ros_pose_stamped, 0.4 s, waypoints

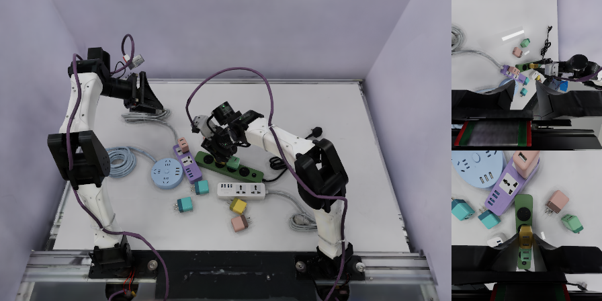R 345 25 77, 18 48 -86, 93 -36 0, 27. L 438 226 216, 26 -78 -57, -29 -62 73, 52. Camera -162 -4 934, 52 1 -85, 1 -100 -1
right_pose: {position: {x: 0.3455, y: 0.0254, z: 0.0775}, orientation: {x: -0.795, y: -0.545, z: -0.217, w: 0.152}}
right_gripper: {position: 0.0266}
left_pose: {position: {x: 0.4381, y: 0.2258, z: 0.2157}, orientation: {x: 0.882, y: -0.075, z: 0.183, w: 0.427}}
left_gripper: {position: 0.0518}

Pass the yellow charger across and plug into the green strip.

right_pose: {position: {x: 0.3444, y: 0.0242, z: 0.0681}, orientation: {x: -0.796, y: -0.545, z: -0.216, w: 0.151}}
right_gripper: {position: 0.0000}
left_pose: {position: {x: 0.4381, y: 0.2258, z: 0.2157}, orientation: {x: 0.882, y: -0.076, z: 0.184, w: 0.427}}
left_gripper: {position: 0.0511}
